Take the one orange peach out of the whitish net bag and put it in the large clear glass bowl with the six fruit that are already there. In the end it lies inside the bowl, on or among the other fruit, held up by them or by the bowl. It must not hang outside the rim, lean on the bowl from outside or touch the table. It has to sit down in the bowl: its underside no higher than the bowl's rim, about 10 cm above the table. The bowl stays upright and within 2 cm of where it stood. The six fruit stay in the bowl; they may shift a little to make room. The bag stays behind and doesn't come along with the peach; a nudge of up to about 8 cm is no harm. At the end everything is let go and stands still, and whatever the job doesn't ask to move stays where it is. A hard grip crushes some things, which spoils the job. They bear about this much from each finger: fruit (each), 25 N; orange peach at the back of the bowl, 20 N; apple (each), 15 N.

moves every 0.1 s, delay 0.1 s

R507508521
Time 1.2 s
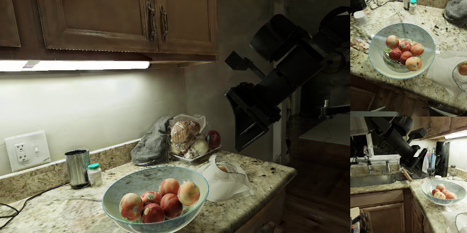C510 R534536353439568540554500584073

R514517542
R521527562
R522539569500497499500
R516546568499493499500
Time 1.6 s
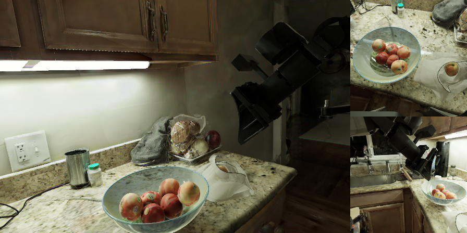C510 R541537368440566545559499580073

R513547567498491499500
R511545567499490501500
R510543567500491502500
R508540568502491503500
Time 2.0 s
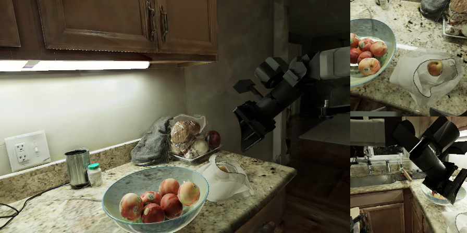C510 R549552391441569542559501581073

R506537569503492503500
R502535561504493503500
R499535552503494503500
R494533536502495502500
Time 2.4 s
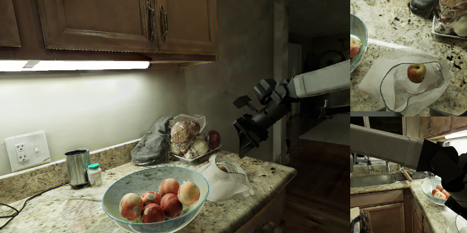C510 R553564412439568541556501583073

R490530526501495502500
R492520515501496502500
R494512508501497502500
R496506504
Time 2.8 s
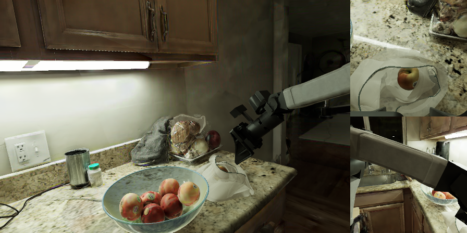C510 R552572419438567540554500584073

R497506502
R499508500
R499508500
R499509499
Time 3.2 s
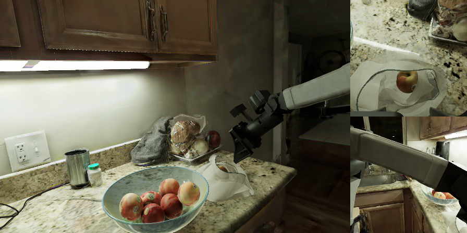C510 R551571420436565541553499585073

R500509499
R501508500
R501505500
R502502500
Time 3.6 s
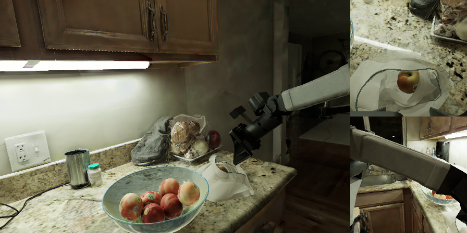C510 R550573420436566540552500585073

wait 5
R492511504
R483523510
R474533516
R469537519
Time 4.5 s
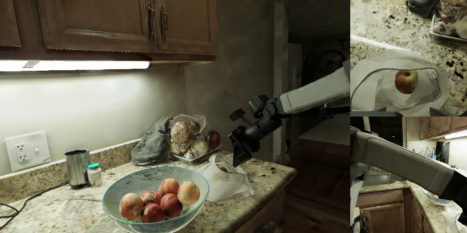C510 R550577422436566539552501585073

R467530519
R468520521503502500500
R474511521505503501500
R478507520505503501500
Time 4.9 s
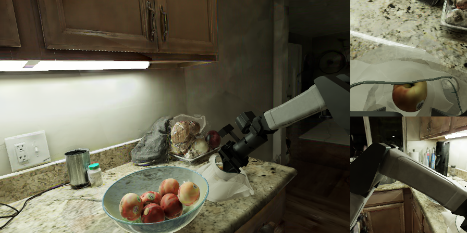C510 R541591426436568535551503586073

R483506516504503501500
R485505514503503500500
R489503509502503500500
R491500506
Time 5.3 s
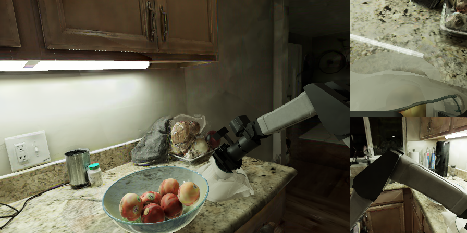C510 R537594430436567538552501586073

R494497504
R494497504
R495498503
R495498503
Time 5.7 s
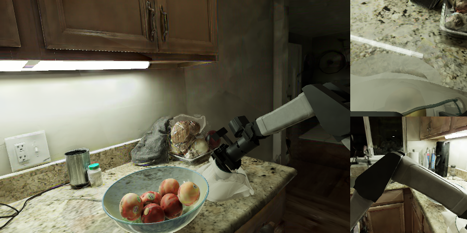C510 R536594430436567538552501585073

R495498502
R496499502
hold
hold
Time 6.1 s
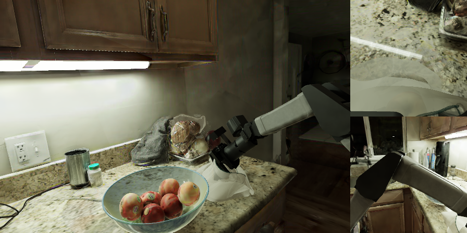C510 R535593431436566540553500585073

hold
hold
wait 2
R501500499500499500495
R501500499500499500495
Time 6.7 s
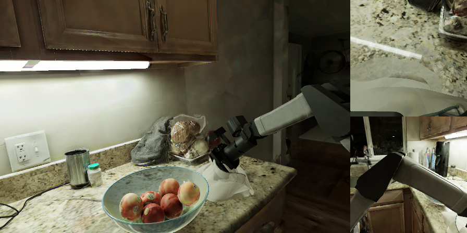C510 R535593431437566540554500584072

R501500500500500500492
R500500499500499500492
R500500499500499500492
R500500499500499500492
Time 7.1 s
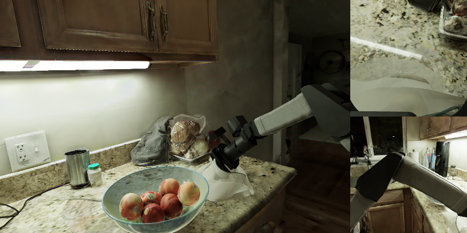C510 R535593431437566540554500584060

R500500499500500500492
R500500499500500500492
R500500499500500500492
R501500499500500500495
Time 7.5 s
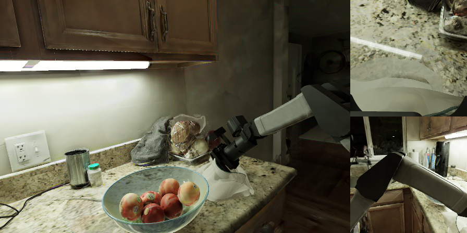C510 R535593431437566540554500584056

R501500499500500500495
R502487498500500500506
R503474497
R511459490
